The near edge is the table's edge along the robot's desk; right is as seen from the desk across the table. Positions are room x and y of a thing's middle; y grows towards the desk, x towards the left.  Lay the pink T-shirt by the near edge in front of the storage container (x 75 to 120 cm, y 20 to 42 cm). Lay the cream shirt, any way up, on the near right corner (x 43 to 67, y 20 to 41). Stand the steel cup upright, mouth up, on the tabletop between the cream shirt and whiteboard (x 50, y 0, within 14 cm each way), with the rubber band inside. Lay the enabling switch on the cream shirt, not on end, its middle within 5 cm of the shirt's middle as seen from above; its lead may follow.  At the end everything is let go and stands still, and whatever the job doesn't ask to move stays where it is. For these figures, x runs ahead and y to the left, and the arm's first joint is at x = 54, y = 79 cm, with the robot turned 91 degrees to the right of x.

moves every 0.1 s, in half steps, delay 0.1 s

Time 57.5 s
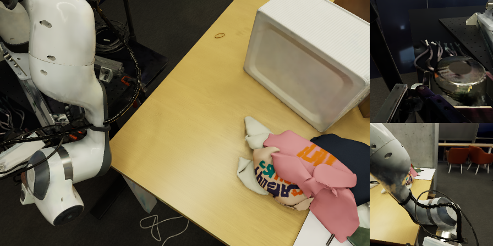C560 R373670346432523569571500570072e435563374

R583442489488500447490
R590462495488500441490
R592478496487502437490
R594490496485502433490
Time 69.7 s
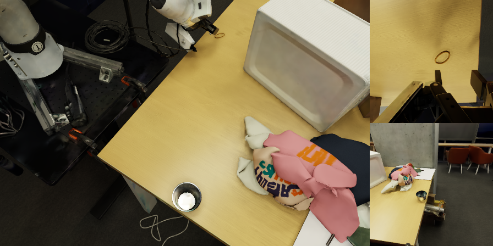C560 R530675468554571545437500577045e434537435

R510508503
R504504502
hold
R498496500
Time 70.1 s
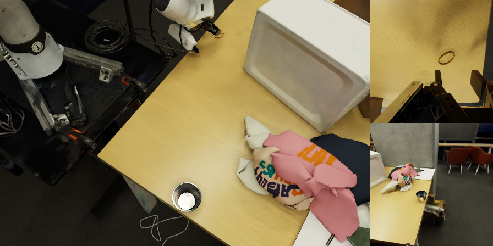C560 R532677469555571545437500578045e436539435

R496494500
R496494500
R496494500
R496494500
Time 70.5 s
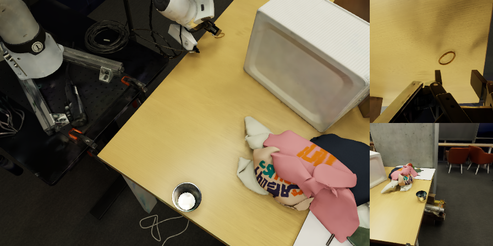C560 R532677468555571545437500577045e436539435

R496494500
R496494500
R496494500
R509508505500498502500
R519520508
R519522506
R527532507500496502500
R527540507e522540522
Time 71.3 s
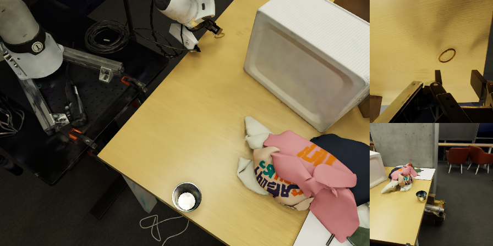C560 R533677469555570545437501577045e437540435

R529542507e523542526
R527540507
R523538510
R519536512
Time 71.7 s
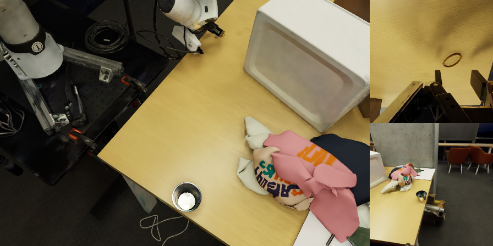C560 R536680469555571544436501577045e438543437

R517532510
R515534509
R515534509
R515532509e509530531
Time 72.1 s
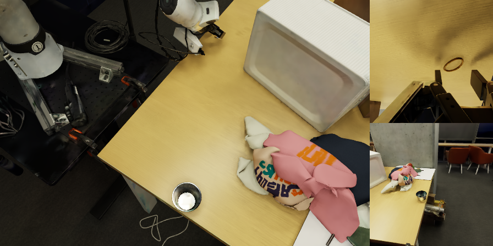C560 R537682470555571544436501577045e440545438

R513526509e507526529
R511522509
R509518511
R511514509
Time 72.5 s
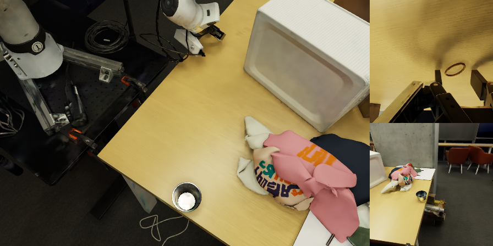C560 R537684470554571544436501577045e440547440

R511514505
R508514503
R504512504
R502508504
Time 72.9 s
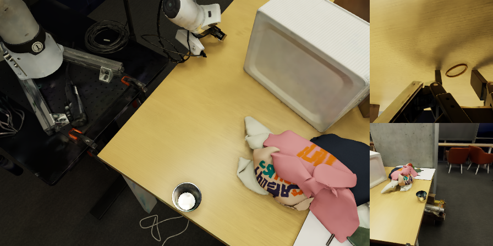C560 R538685471554571545436500577045e440548441

R500504502
R496504502
R496504500
R496504498
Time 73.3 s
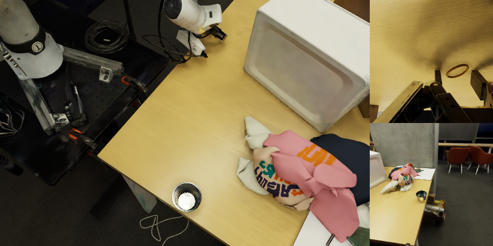C560 R539686471554571546435500576045e441549441

R496504498
R496504498
R496504500
R496504500
R496504498
R496504498
R496504500500498500487
R496504500500498500487
R496504500500498500489
R494504501
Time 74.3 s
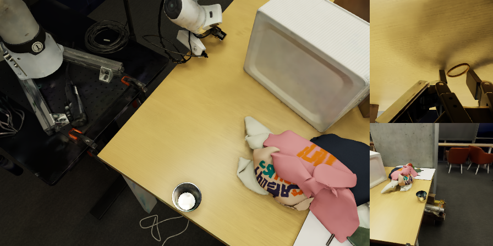C560 R539685471554571546435500576033e441549441

R494506501
R494506501
R494504501
R494504501
R494504501
R494504501
R494504501
R494504499500500500468
R494504499500500500468
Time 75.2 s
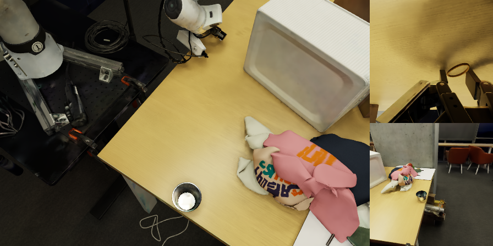C560 R539685471554570546435500576031e441549441

R494506499500500500470
R492506499500500502479
R492506499500500502481
R492506499500500502481
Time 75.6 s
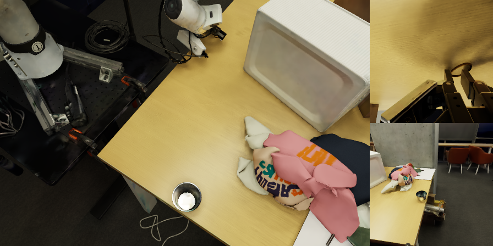C560 R539685471554570546435500576019e441548441

R492506499500500502481
R492506499
R492506499
R492506499
R492506499
R492506499
R492506499
R492506499
R492506499
R492506499
R492506499
R492506499
R492506499
R492506499
R492506499
R492506499
R492506499
R492506499
R492506499
R492506499
R505494475
R517482452
R520468422
R522456397498506502490
R499444375499512506490
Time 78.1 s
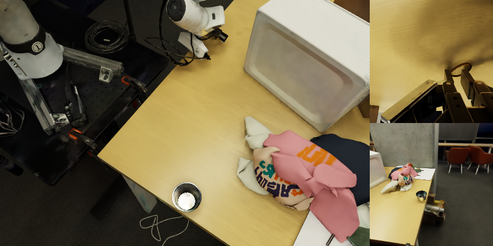C560 R540685466552572546434500575019e441548439

R474430366497516510490
R441416359497522514490
R419406356496524517490
R408400351496526519490
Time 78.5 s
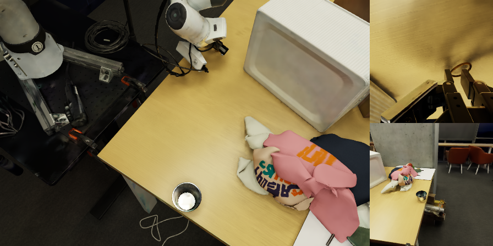C560 R537683446550576541439497579019e440543432

R404398347494528521490
R407402343494530521490
R415406338492530521490
R425414335492532521490
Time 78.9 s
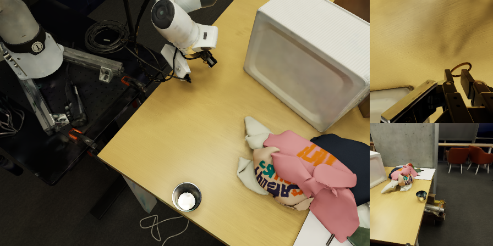C560 R524676423543584533449493586019e432533425

R434420332492532521490
R448428328492534521490
R458434325492536521490
R466438327494536521490
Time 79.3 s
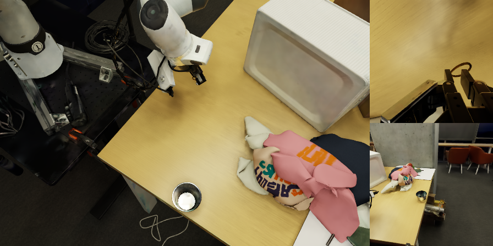C560 R513670396534591522463492593019e426526420

R470442328494534521490
R476444326494534521490
R486446325494534521490
R494448322492534521490
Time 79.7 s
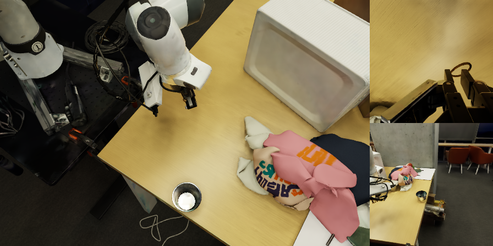C560 R505666370523596512479492598019e424525415

R497456317492534523490
R501462315490534523490
R503468313488534523490
R507478316490530521490
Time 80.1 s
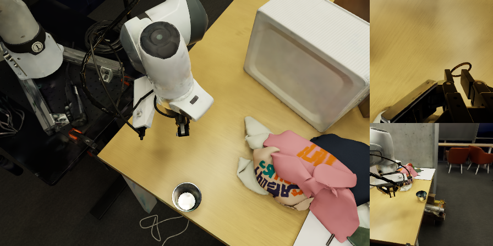C560 R499662344511599506496494600019e428529412

R510486322490526519490
R517500335493518513490e551582426
R524512345495512507490e544584417
R530522358496508502490
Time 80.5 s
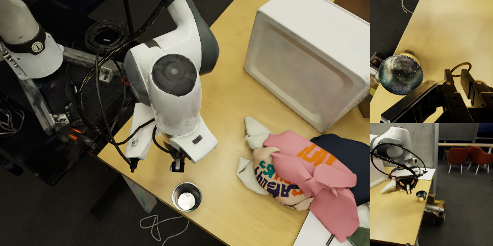C560 R495662320500600501508499600019e435539404

R536528366498506498490
R540516405
R542500441499500494490
R545484473499500492490
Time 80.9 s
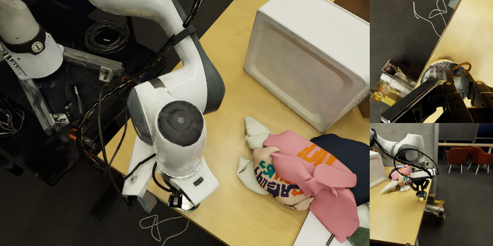C560 R493669303496600500512500599019e440550394

R547470489501498490490
R544464493501500488490
R538464494501500490490
R530470495501502490490
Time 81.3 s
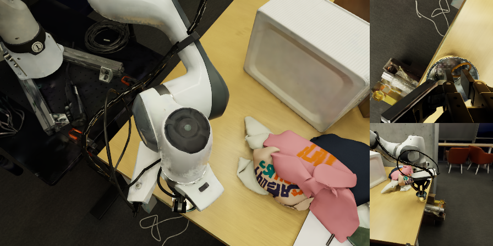C560 R496670301496600499510501599019e441553393

R518478498503502492490
R508488501503504494490
R502494504
R501498506
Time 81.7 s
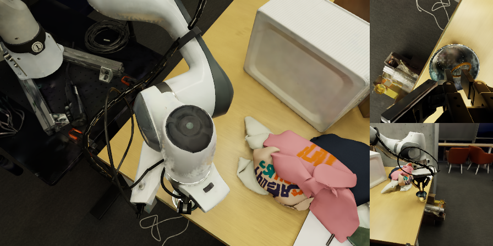C560 R499667300499600500511500599019e440552392

R501502506
R499502506
R498502504
R496502502
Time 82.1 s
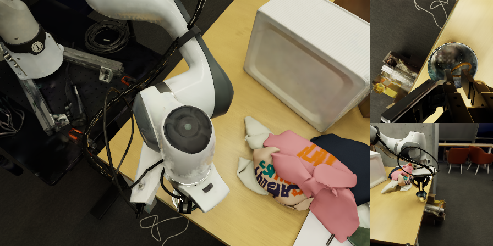C560 R500666300500600501511499599019e440552391

R496502500
R496502500
R496502500
R496500500
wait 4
R506512499
R512526499
R512540497
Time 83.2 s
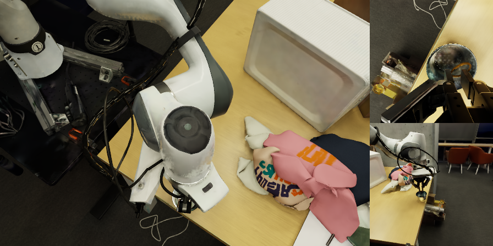C560 R500667301500600501511499599019e440552392

R512554495
R511562489
R510564485
R510554481
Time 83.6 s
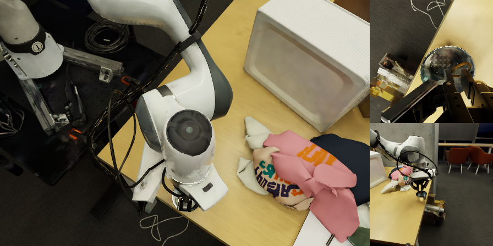C560 R500672303499600502512498599018e441554392

R512544479
R514530478
R516522478
R518516478
